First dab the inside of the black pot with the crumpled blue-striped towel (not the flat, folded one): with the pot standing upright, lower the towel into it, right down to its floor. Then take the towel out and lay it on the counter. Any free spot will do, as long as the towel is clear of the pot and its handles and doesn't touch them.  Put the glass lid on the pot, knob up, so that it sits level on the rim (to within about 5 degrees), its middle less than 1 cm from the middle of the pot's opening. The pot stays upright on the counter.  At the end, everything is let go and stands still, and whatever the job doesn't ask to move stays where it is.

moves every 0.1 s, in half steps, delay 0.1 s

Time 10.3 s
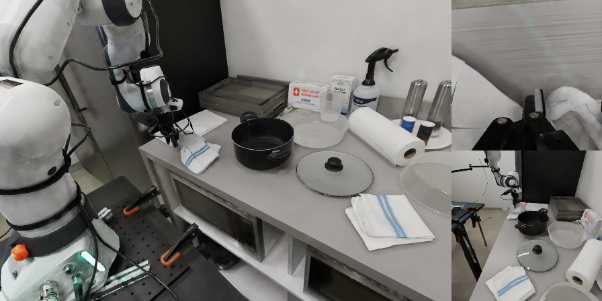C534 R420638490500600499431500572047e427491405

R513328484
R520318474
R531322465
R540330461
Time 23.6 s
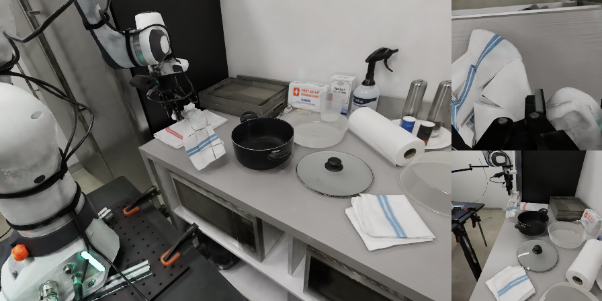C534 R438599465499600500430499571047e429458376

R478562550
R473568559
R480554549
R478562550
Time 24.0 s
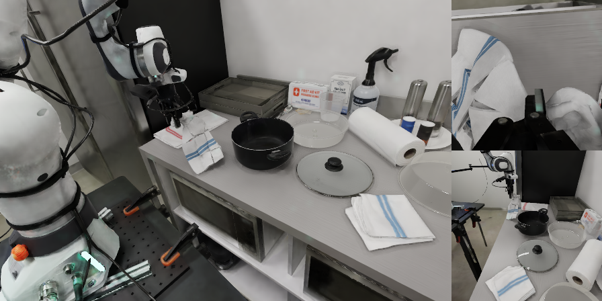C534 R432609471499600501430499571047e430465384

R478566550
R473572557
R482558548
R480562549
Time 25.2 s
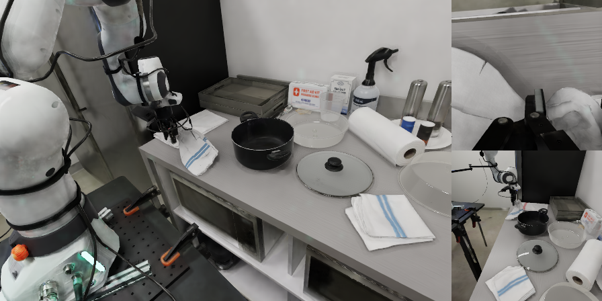C534 R421633484498600500430498572047e428485402

R510522513
R509522511
R509524508
R509526508
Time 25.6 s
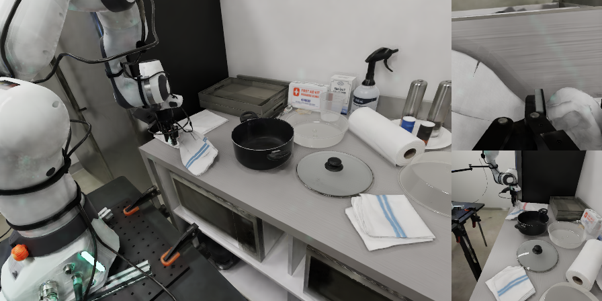C534 R421635484498600500430498572047e428488403

R509528508
R509522508
R509516505
R509510505
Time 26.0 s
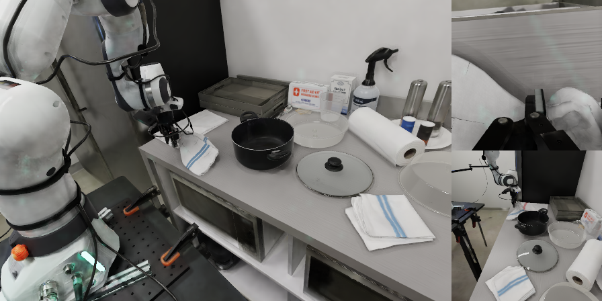C534 R421638485497600500430498572047e428489404

R509506505
R511506504
R511506504
R508506504
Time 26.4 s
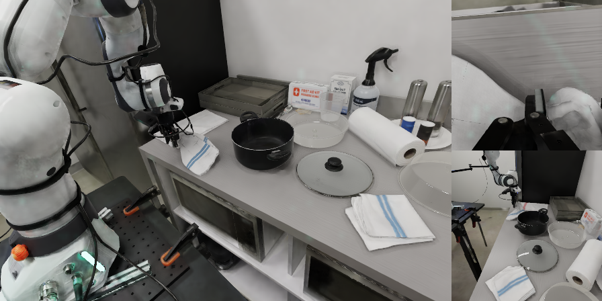C534 R422638485498600500430499572047e428490405

R505504503
hold
hold
hold
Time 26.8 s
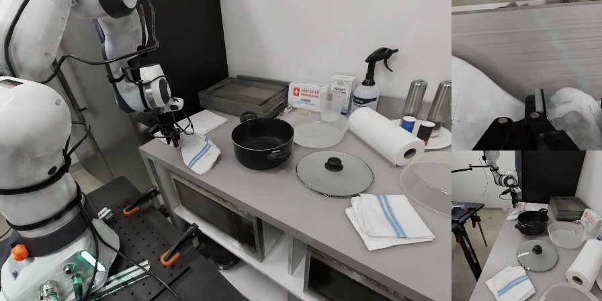C534 R422639485500600500430500572047e426490405

hold
hold
hold
hold
R499498498498500501525
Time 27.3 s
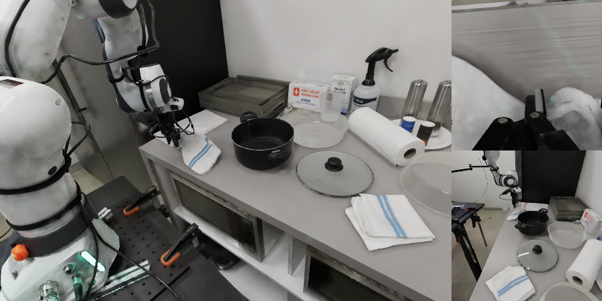C534 R422639486500600500430500572047e426490405

R499498498498500501525
R499498498498500501525
R498496497498500501519
R498494497498500501510
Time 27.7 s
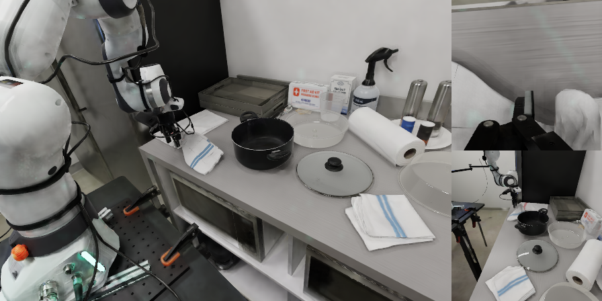C534 R422638486500600500430500572066e426490405

R498492497
R498460497
R498428497
R502382493
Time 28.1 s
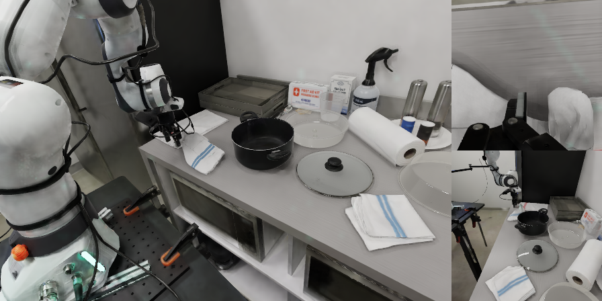C534 R422638486500600501430500572072e426489405

R507346487
R540344463
R571356441
R589402429
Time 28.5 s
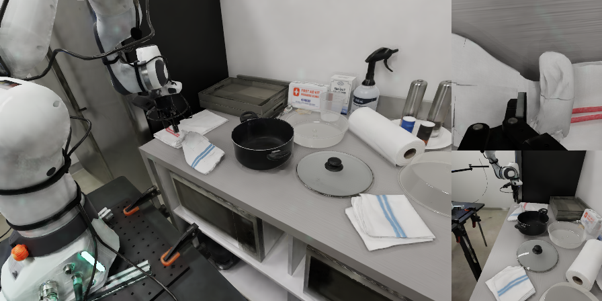C534 R425620489501600501431500572072e427480399

R594444423
R587474426
R555490441497496502500
R553492451
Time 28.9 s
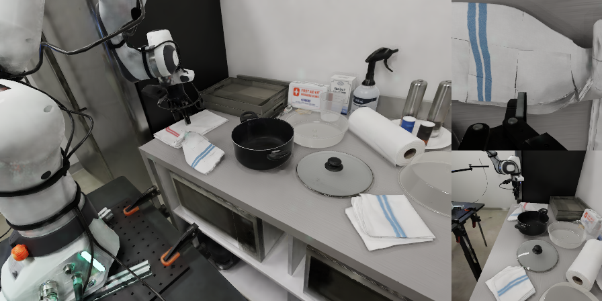C534 R443612480501600500431501573072e432472391

R555490457
R568486454
R559486461
R565486459
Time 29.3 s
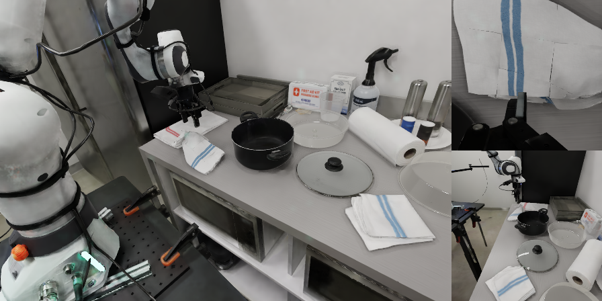C534 R451612476501600498431502572072e436471389

R567486459
R575486456
R560486463
R563486463
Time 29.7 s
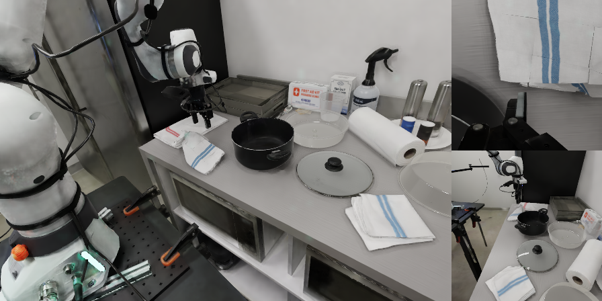C534 R462612471501600498431502572072e440471386

R566488464
R575488459
R560488466
R565488466
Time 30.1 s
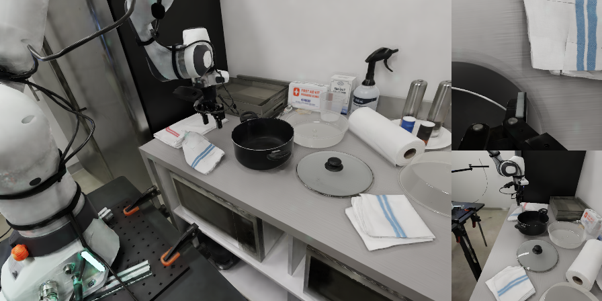C534 R473612466501600498431502572072e444471384

R568488467
R577488465
R563486473
R569488474
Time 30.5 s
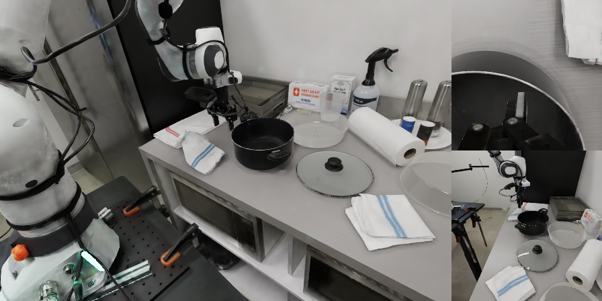C534 R485612460501600498431502572072e448471380

R571490474
R580492470
R565494476
R569496474
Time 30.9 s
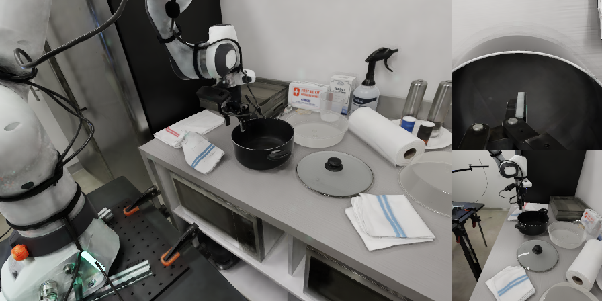C534 R495611456501600499431502572072e451471378

R571500474
R580502472
R565502476
R570502475
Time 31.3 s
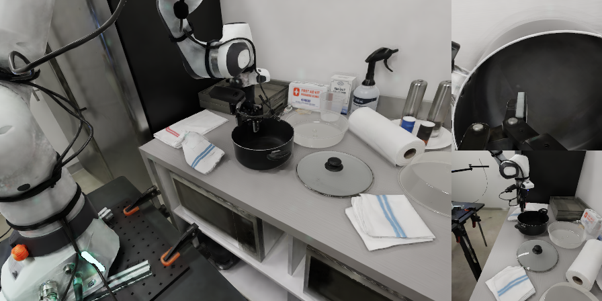C534 R507611451502600500431501572072e455472376

R573502476
R580502472
R567502478
R570502475
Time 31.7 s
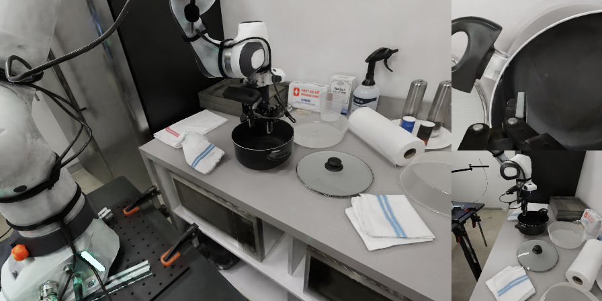C534 R517611447502600500431502572072e458474374

R573504476
R581502474
R568502479
R571504477
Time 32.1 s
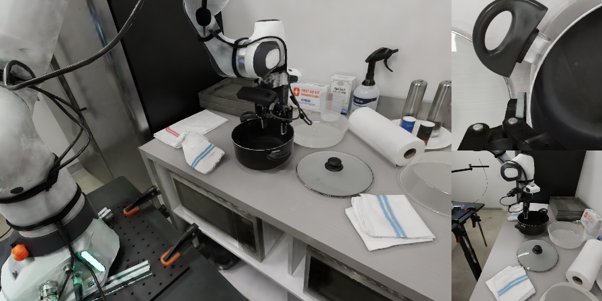C534 R529611442502600499431502572072e463477372

R574504477
R583504473
R568504479
R572504479
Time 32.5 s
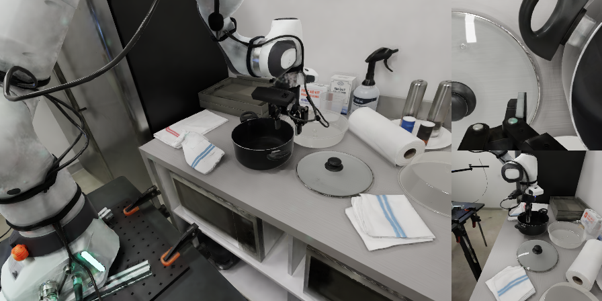C534 R539611438502600499431502572072e466480370

R577506478
R585504476
R569504481
R574508480
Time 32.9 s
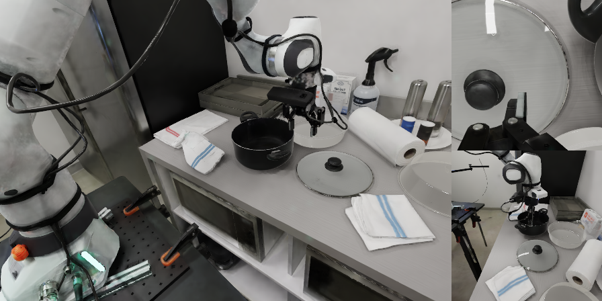C534 R549611434502600499431502572072e470485369

R577512478
R585512476
R572512481
R569524484
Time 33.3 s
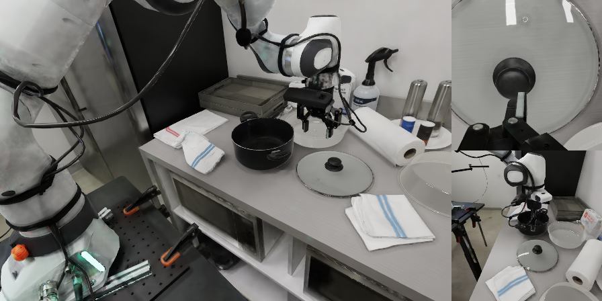C534 R562611428501600499431502572072e475491368

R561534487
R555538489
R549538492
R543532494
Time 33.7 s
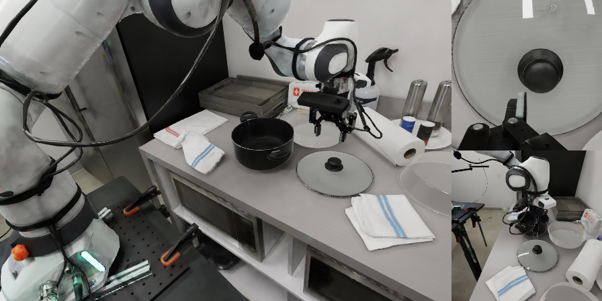C534 R568615426501600499431502572072e478498367

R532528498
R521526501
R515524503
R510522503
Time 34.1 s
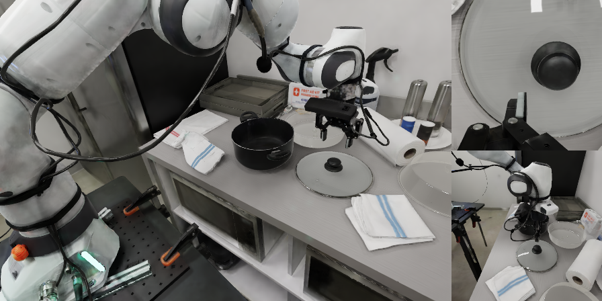C534 R573620425501600499431501572072e480504367

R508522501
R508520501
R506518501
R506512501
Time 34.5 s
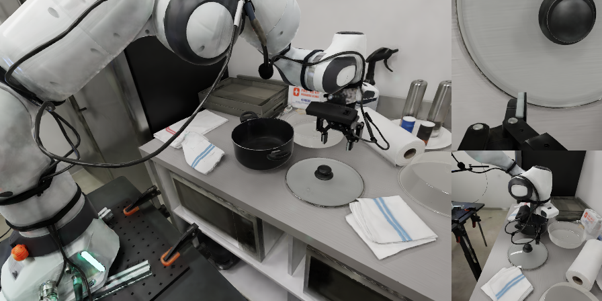C534 R573622425501600499431501572072e481507368

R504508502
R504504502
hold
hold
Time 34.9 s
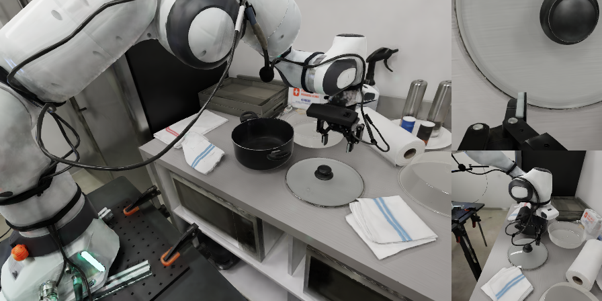C534 R574623425501600499431501573072e481508368

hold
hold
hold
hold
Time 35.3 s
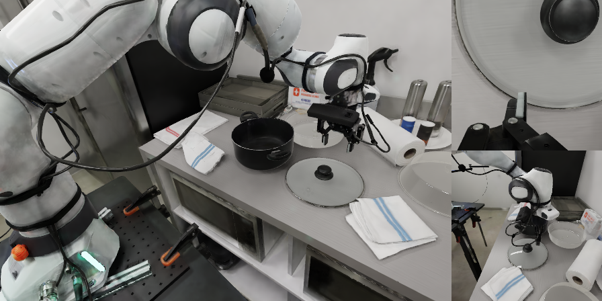C534 R574624425500600500430500572072e481509368

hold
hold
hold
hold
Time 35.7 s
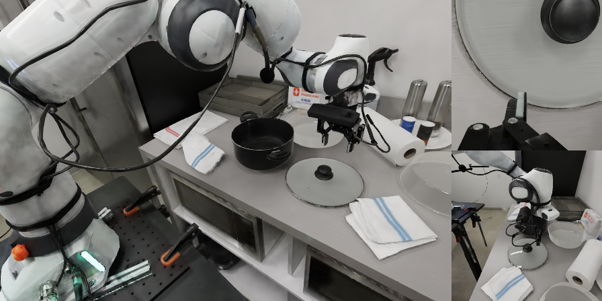C534 R574624425500600500430500571072e481509368

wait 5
R480506485
R464514470
R444520455
R432520446
R441506455
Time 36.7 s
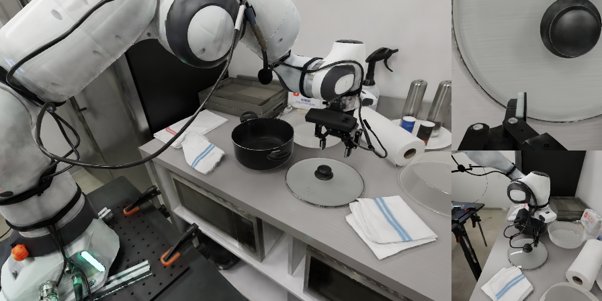C534 R570628422500600499430500571072e481507367

R445506459
R451508467
R461506477
R471512482
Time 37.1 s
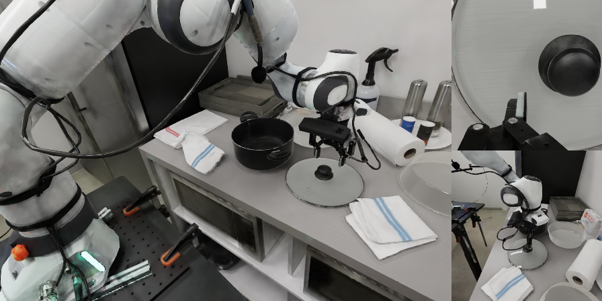C534 R565632417499600499430500571072e480503366

R480514491
R485514494
R490510497
R493512498
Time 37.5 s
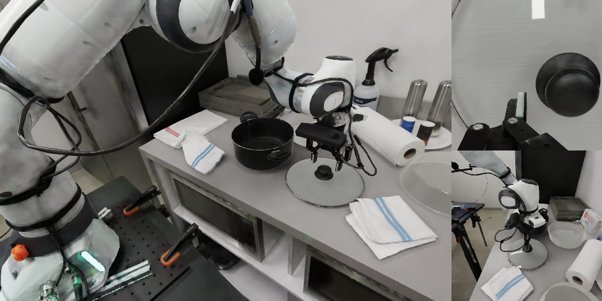C534 R563634416498600499430500571072e480502366

R496516501
R496520501
R497522502
R500522503
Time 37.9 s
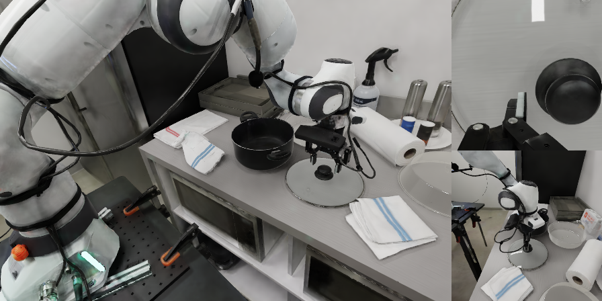C534 R562636415498600499430500571072e481503366

R500516503
R502510503
R504504505
R505502506
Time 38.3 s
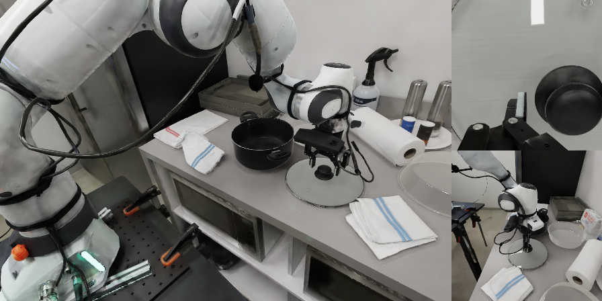C534 R562638415498600499430500571072e481504366

R505502506
R505502506
R501502504
hold
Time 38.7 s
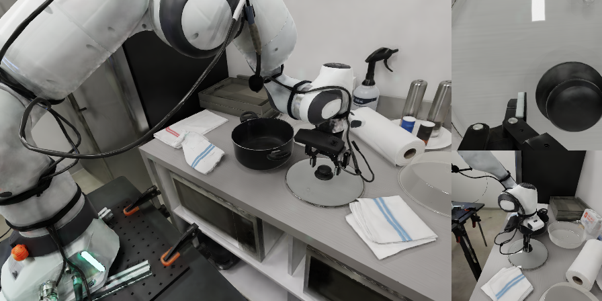C534 R562638415499600500430500571072e481504366

hold
R496500498
R497498500
R497498500
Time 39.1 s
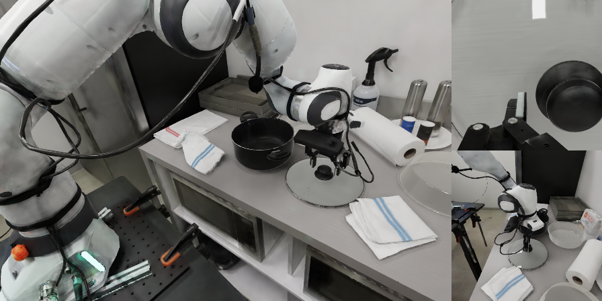C534 R563639416500600500430500572072e481504366

hold
hold
hold
hold
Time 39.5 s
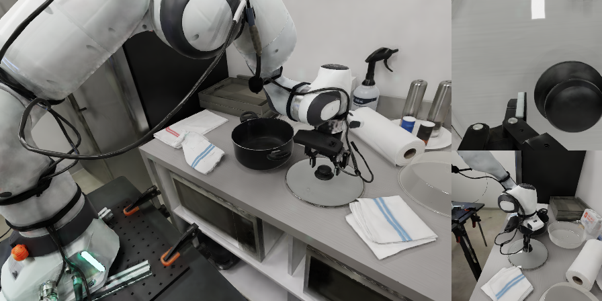C534 R562639416500600500430500572072e481504365

hold
hold
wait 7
R499498498500500500460
R499498498500500500460
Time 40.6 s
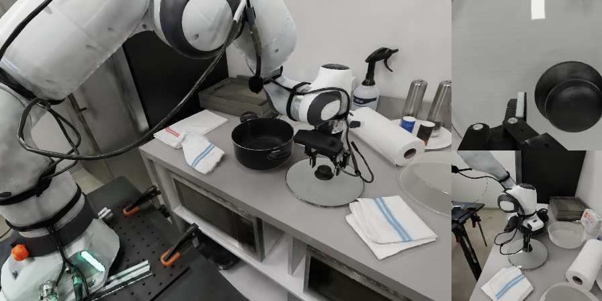C534 R562638416500600500430500572070e481504365

R500500500500500500460
R500500500500500500460
R500500500500500500460
R500500500500500500460
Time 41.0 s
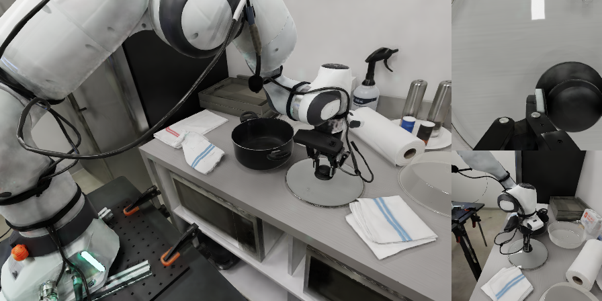C534 R562638416500600500430500572045e481504365

R500500500500500500460
R500500500500500500460
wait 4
R514480512
R529460523
R549434527
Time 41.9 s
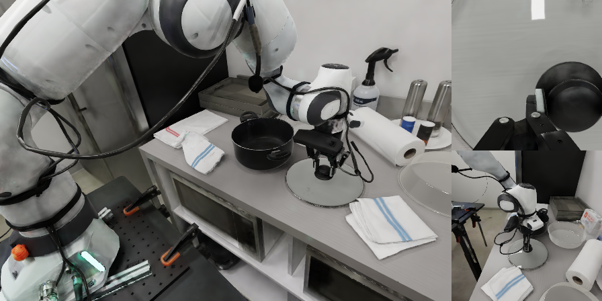C534 R562638416500600500430500572045e481504365

R569410529
R565378525
R550356519
R528338516
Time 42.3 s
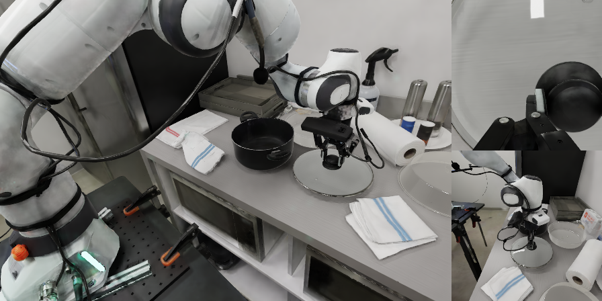C534 R571626418502600499431502572045e480501365

R508328514
R478356530502498506490
R451388544502498506490
R430422553503498508490
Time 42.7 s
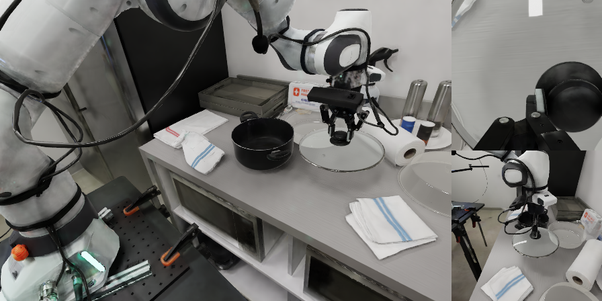C534 R572605421502600499430502572045e477493365

R417458560502500506490
R413476564502502506490
R411486565
R436486551
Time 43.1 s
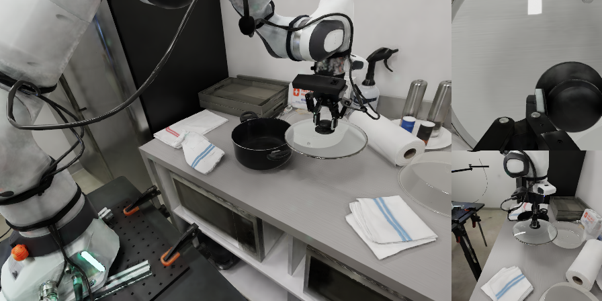C534 R562602428500600499429501571045e473487366

R441484551
R443482553
R436482561504504499490
R450480552
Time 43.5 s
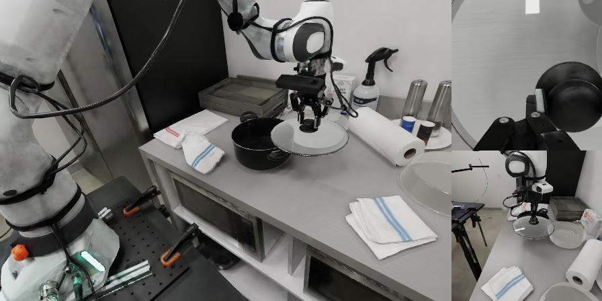C534 R552603435499600498429500571045e470484369

R445480556
R443480560
R437480565
R451480554
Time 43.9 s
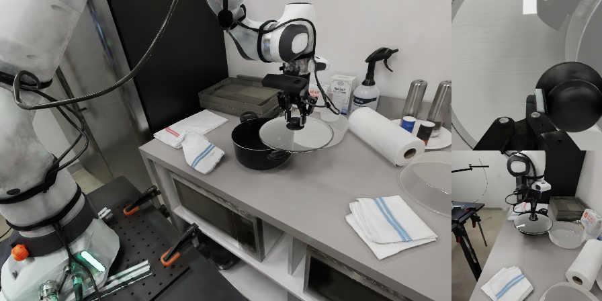C534 R541604444499600499429500571046e466482372

R448480557
R446482558
R440482563
R453482553
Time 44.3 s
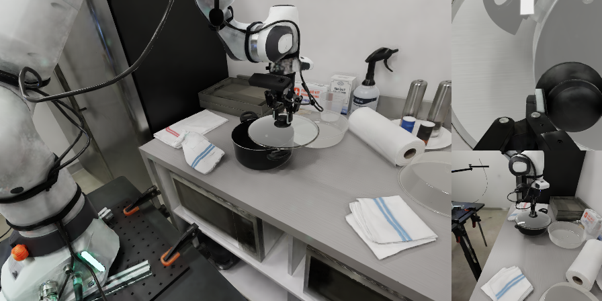C534 R533605450498600499429500571046e464481375

R453484553
R459484548
R463486547
R468486543
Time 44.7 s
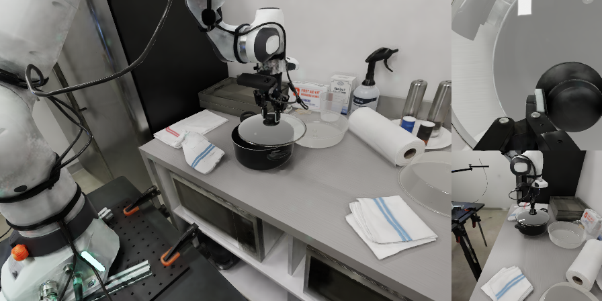C534 R525606457498600499429499571046e461481378

R474486538
R485484530
R493488526
R497490522
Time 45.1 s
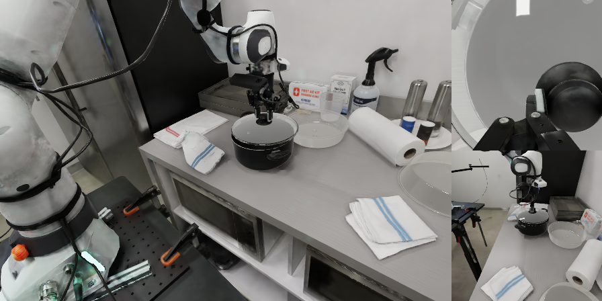C534 R519606461498600499430499571046e459481380

R499494521
R500498523
R499500524
R500502526
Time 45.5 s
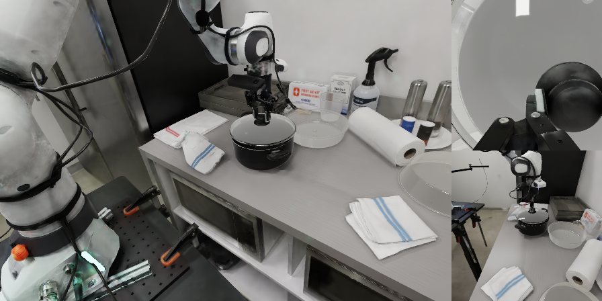C534 R517607462498600499430499571046e459481380

R504500525
R507498522
R512496521
R513492520
